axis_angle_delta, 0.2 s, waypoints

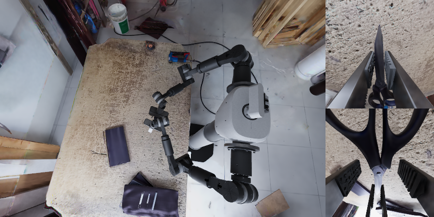R 523 -11 137, 19 14 -97, -97 18 -17, 59. L 543 61 131, 15 -12 -98, 95 -25 17, 15. Camera 419 311 1436, 5 -30 -95, -99 -16 0

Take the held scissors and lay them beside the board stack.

right position: -0.2 -0.1 0.4; rotation: -0.95 -0.12 0.30 0.1; gripper: 6.0
left position: 0.0 0.1 0.2; rotation: -0.71 -0.10 0.69 0.1; gripper: 0.0
